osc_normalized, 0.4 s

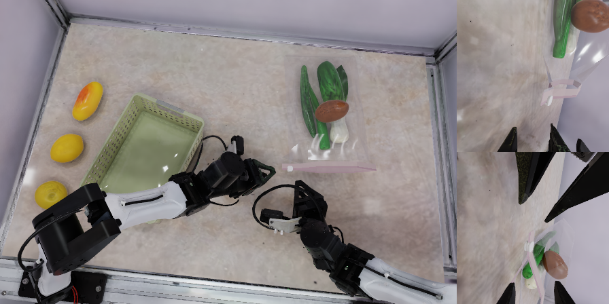R 274 -145 84, 87 26 -41, 39 14 91, 34. L 311 -67 65, 38 -77 -52, 23 -46 86, 29. Camera 71 20 920, 32 2 -95, 10 -100 1

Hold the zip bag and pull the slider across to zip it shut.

[0.076, -0.005, -0.044, 0.007, 0.000, 0.087, 0.29, 0.103, -0.116, -0.008, 0.000, 0.000, 0.000, 0.41]
